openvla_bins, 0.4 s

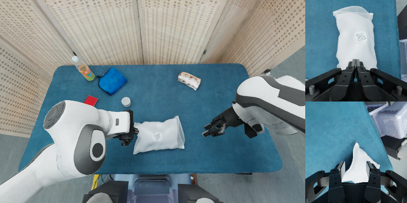R 249 132 578, -52 56 64, -50 41 -76, 42. L -77 132 560, 43 32 84, 5 93 -37, 1. Camera 756, -1 -40 -92

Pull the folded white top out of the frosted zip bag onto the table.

124 132 151 109 123 161 126 148 138 155 128 142 117 0
